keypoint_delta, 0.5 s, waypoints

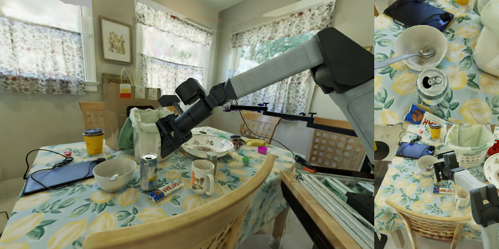R -45 198 470, -69 67 26, 35 0 94, 74. Camera 356, 1 21 98, 100 -7 0

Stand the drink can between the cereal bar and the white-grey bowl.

R502488499497496499497497499
